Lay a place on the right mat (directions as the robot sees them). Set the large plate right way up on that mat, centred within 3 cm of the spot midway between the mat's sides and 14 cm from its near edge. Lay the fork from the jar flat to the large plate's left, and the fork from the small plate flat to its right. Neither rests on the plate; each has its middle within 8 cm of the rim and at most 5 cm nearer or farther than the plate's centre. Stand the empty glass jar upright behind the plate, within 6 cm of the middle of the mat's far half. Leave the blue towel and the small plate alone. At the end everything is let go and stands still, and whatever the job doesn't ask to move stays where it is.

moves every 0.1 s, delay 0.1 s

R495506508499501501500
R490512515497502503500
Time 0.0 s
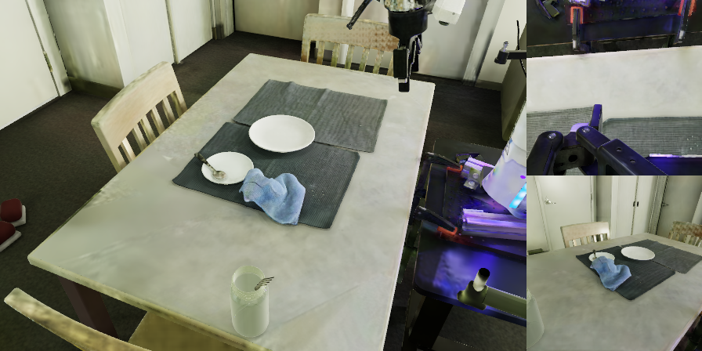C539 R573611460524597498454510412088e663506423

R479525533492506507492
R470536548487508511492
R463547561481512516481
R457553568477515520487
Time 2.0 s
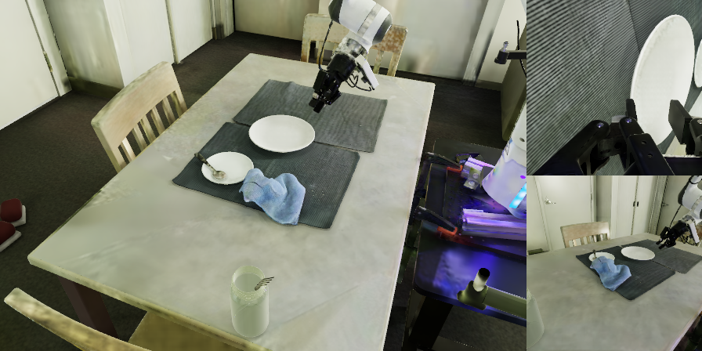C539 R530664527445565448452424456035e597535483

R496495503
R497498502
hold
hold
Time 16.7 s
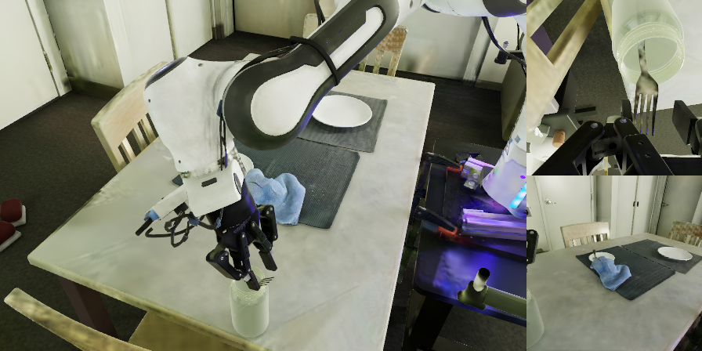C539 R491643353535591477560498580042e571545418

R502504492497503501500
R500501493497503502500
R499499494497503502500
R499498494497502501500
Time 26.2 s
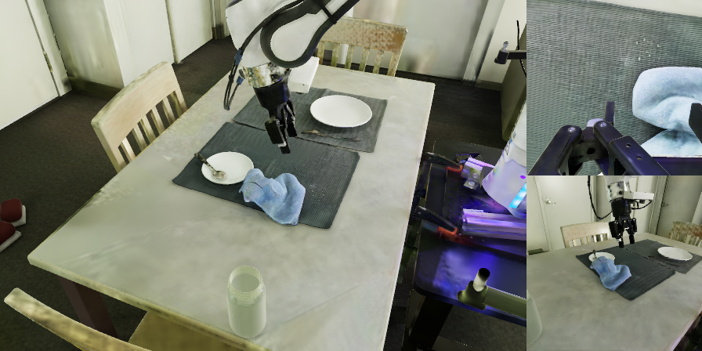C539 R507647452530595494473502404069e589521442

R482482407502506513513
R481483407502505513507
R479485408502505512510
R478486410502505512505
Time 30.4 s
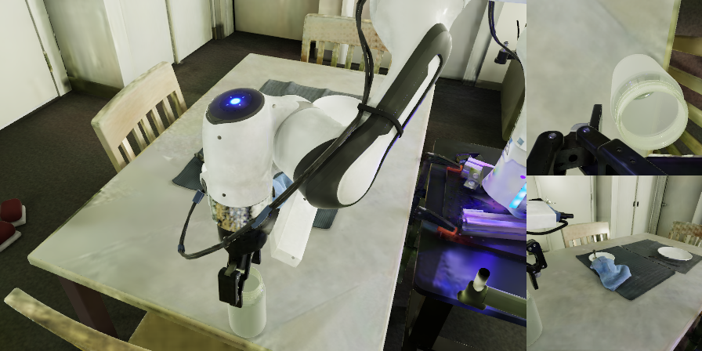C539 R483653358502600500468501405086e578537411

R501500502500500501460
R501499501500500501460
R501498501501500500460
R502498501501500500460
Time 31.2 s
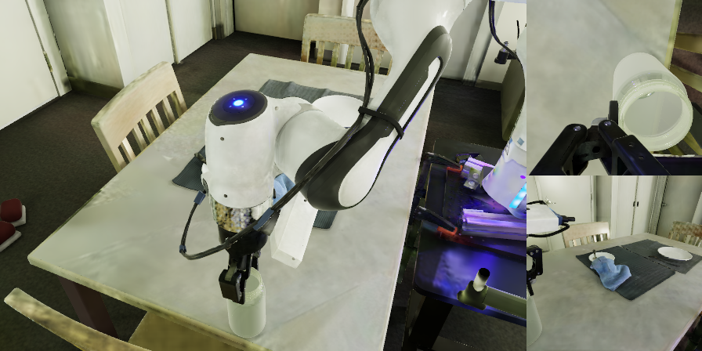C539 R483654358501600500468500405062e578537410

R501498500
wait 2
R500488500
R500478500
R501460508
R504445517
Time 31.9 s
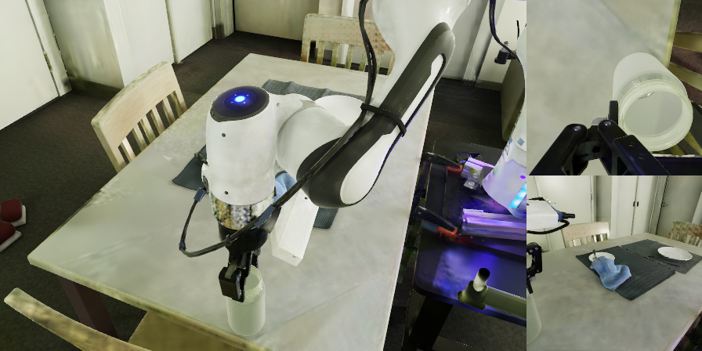C539 R483650359499600500467500405062e580534411

R508440541500502499490
R511440562
R515451581499502498490
R519462590498501497490
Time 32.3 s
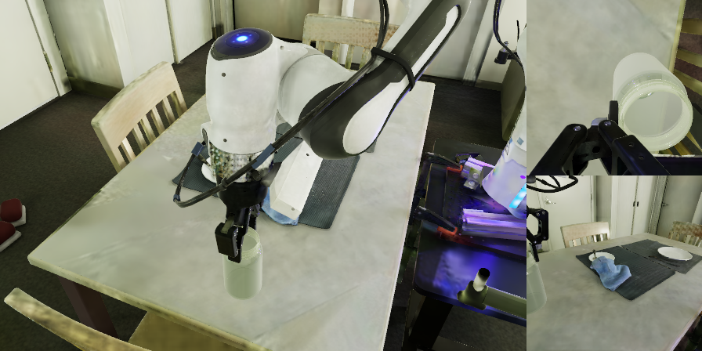C539 R482635370498600503464502407062e586527416

R522473591497501496490
R523479589496501496490
R522484587496501497490
R520486585496501498490
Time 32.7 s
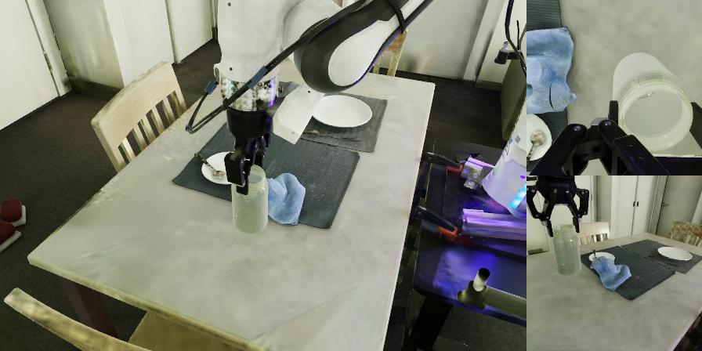C539 R486626403500600504460503409062e595516427

R518489584496501499490
R516491583496501500490
R513494582495501500490
R511496582495501501490
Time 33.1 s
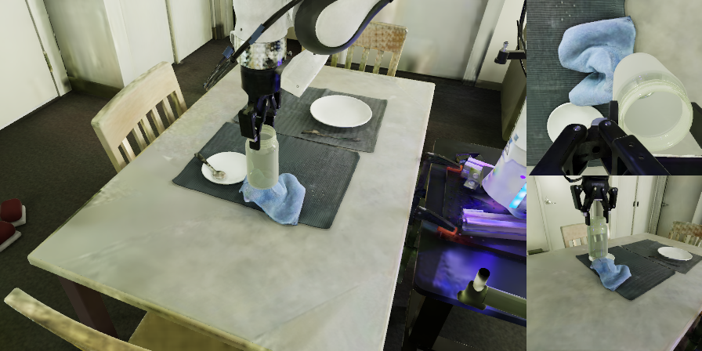C539 R491624429502600504456505410062e601512433

R508498583495501502490
R506500583496501502490
R505502583496501502490
R504503583496500502490
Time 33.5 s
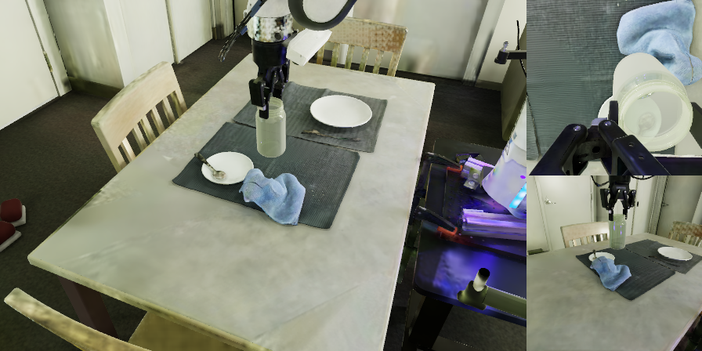C539 R496624458503600504452505413062e604511440

R502505583496500503490
R499507584496500503490
R497511586496501503490
R493513587496501502490
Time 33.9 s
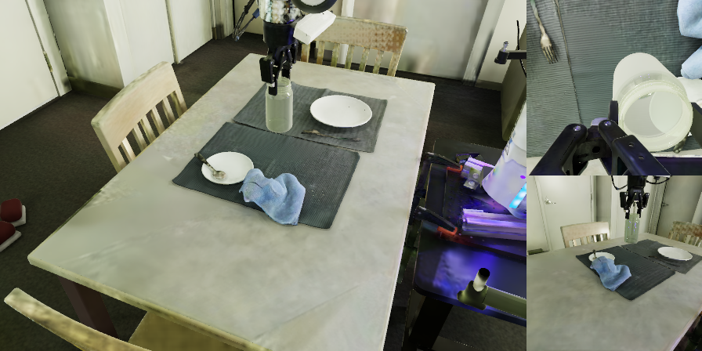C539 R503625488503600503448504415062e604512447

R490516589497500502490
R488518591497500502490
R488521591497500502490
R488523592497499502490
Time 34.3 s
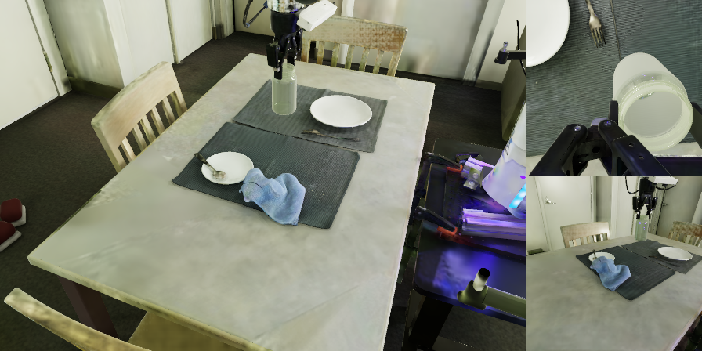C539 R506628512502600503445504417062e601515454

R488527592497499502490
R489530591496499502490
R488535585496498501490
R488539580496497501490
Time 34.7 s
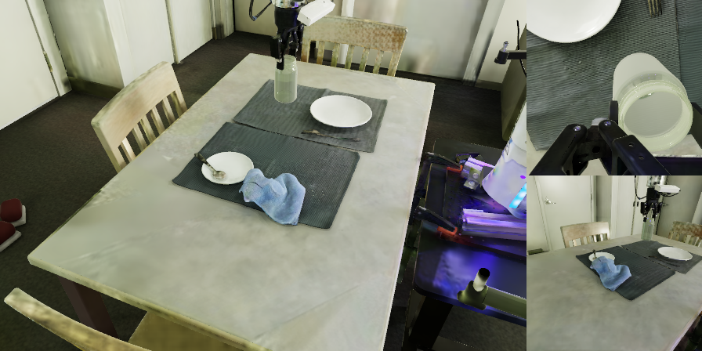C539 R509634539502600503442504419062e594524465

R485541562496496501490
R484542546496496502490
R482539526496496502490
R482534513496496502490
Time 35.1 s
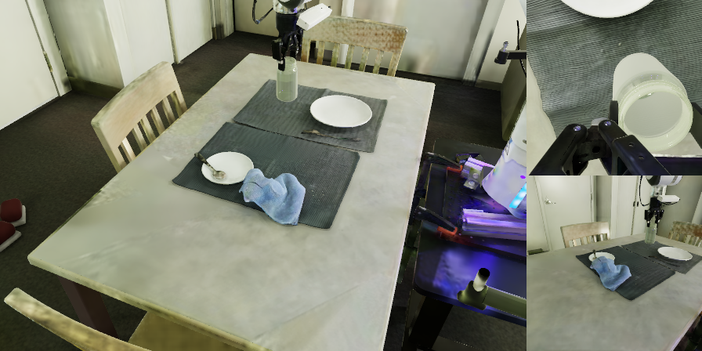C539 R511646559503600503442504419062e588536476

R482527505496496503490
R483522503496497504490
R484514502497497504490
R484509503497497504490
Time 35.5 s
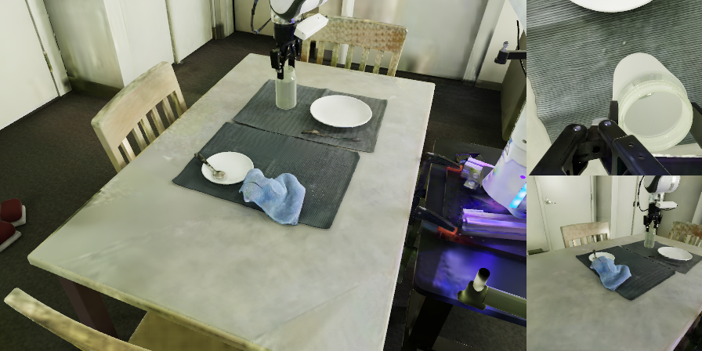C539 R510652559505600502442504419062e586541478

R484506503497497505490
R485506503497497504490
R486507502497497504490
R486507502497497504490
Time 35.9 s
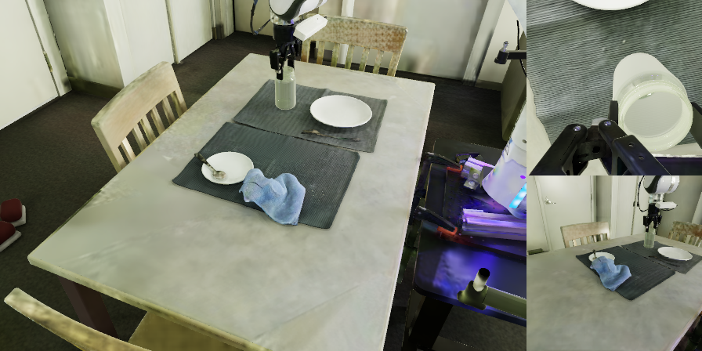C539 R510653560504600502442504418062e586542478

R488506502497497504490
R491505502498498503490
R495505501
R498505499
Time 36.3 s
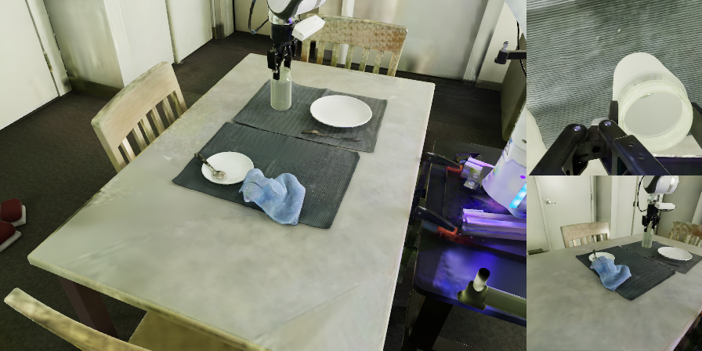C539 R506653561500600500444500417062e585544480

R500504498
R501504497
R501504497
R501504497
R501504497499500499525
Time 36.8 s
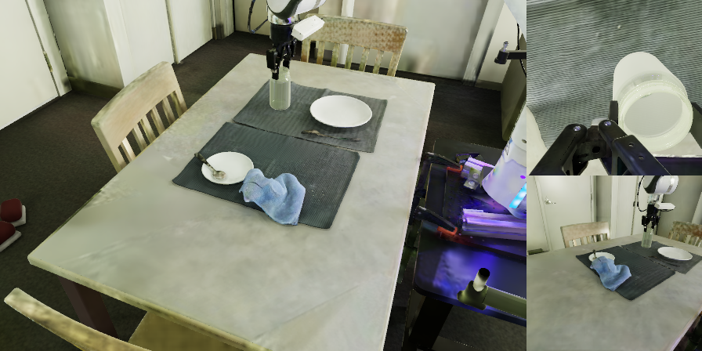C539 R506653561500600500444500417062e585544480

R501504497499500499525
R501504497499500499525
R502502498500500499518
R502497500500500499509
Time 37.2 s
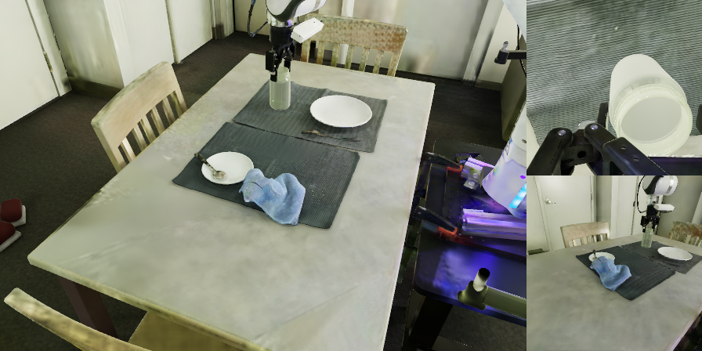C539 R506656560500600499445500417088e585545480

R502494501
R502493501
R503495500
R504496500
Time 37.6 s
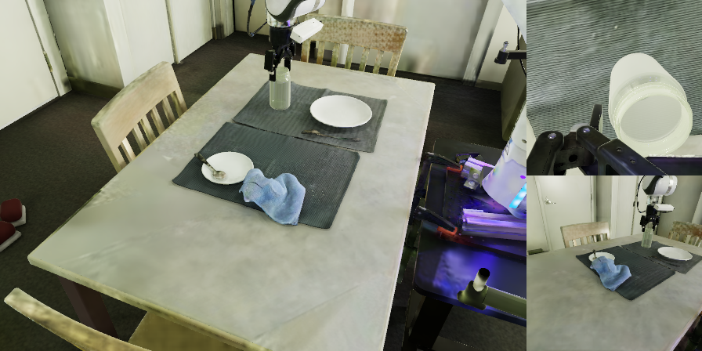C539 R505655560500600500445500417088e585546480

R504497499
R504498499
R503498499
R503489499
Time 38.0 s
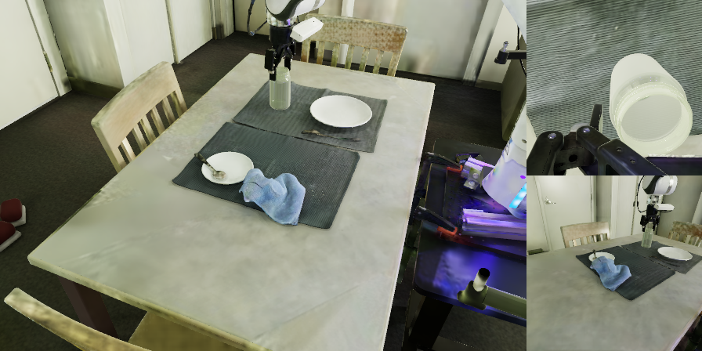C539 R506655560500600499445500417088e585545480

R502480499
R499471495501501500500
R495465490
R482472471502503501500
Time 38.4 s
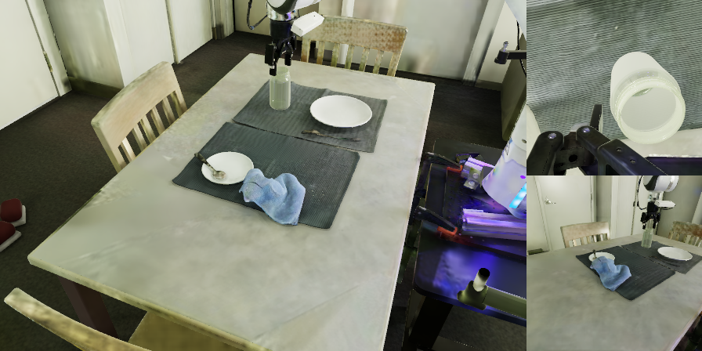C539 R505648560500600499445499417088e585543479

R470481452503505502500
R459495434504507503488
R452505425506509505488
R450512424507510506482
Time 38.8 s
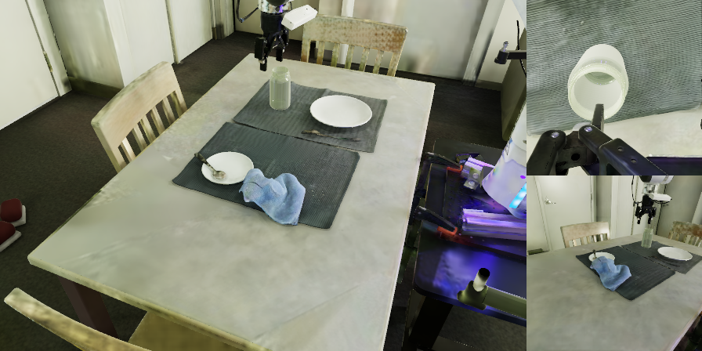C539 R496642548497600500442499418080e585538473

R452516425508511507492
R454517429509511507485
R455518431509512507492
R455518432509512507485
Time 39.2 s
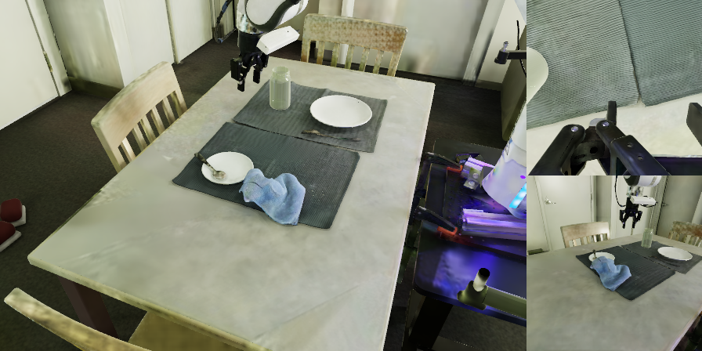C539 R479646524491599506435499424062e580537462

R454519434509512507491
R452522436510511507493
R450526437510510507500
R450529442509508506500
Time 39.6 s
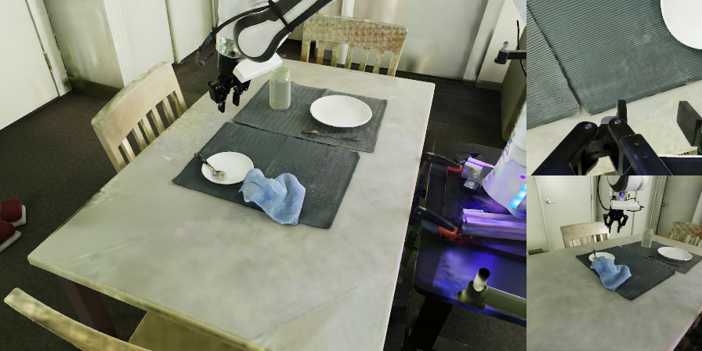C539 R464651498487598513427500431050e574539450

R449529447507507505500
R454527460506505504500
R458525470505504504500
R470519486505503503500
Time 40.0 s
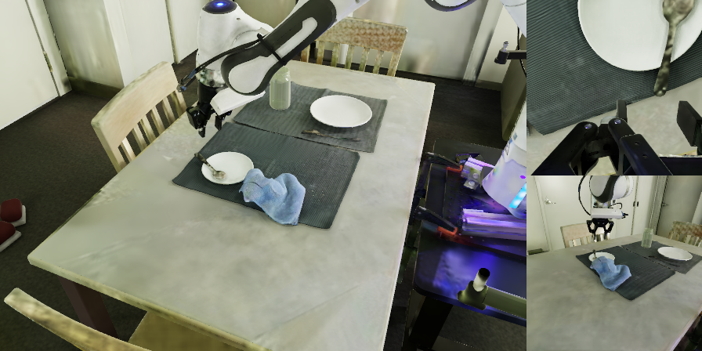C539 R455657482485597517425500434050e569545443

R480513497504502502500
R487508503504502501500
R491504505503502501500
R493504503503502501500
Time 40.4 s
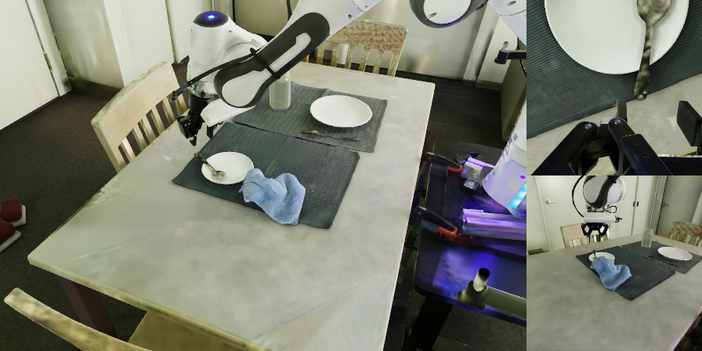C539 R450660480484597518424499435050e567550441

R494504502
R495505500
R496505500
R498503499
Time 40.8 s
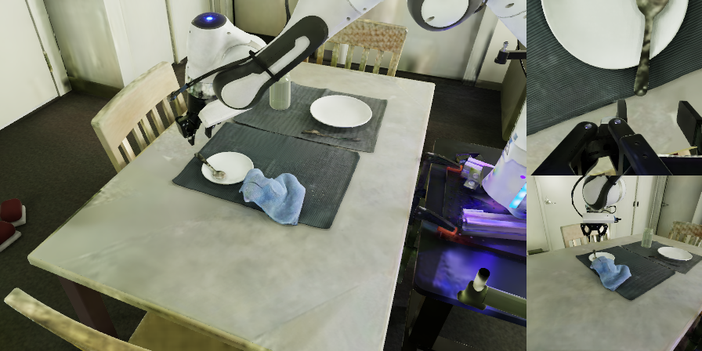C539 R449661480483596520423500436050e566551441

hold
hold
R501498501
R501498501
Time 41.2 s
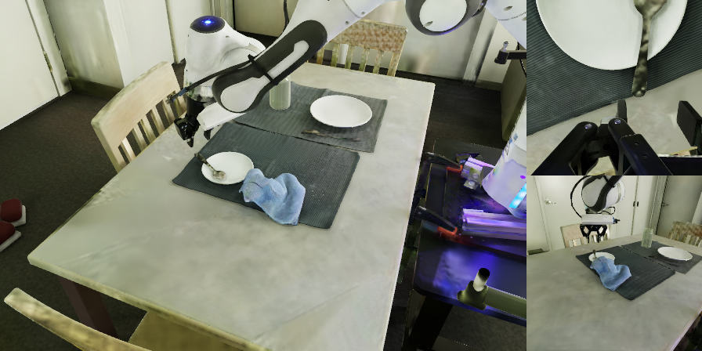C539 R448661480483596521423501436050e566552441

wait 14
R502501499
R502501499
R500512502
R497523506
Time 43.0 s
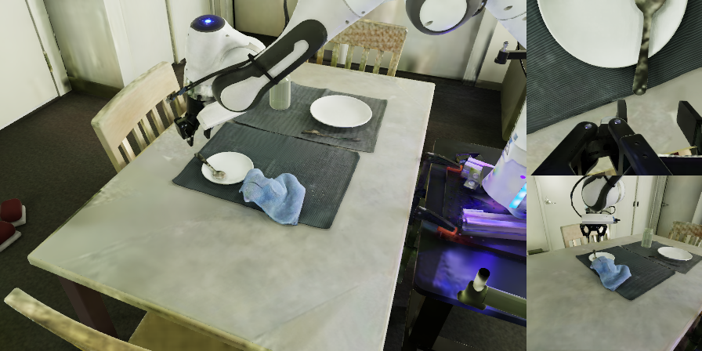C539 R448661481483596521423501436050e565553441

R494533508500500500493
R490541511500500501493
R485540510500500502493
R481536509
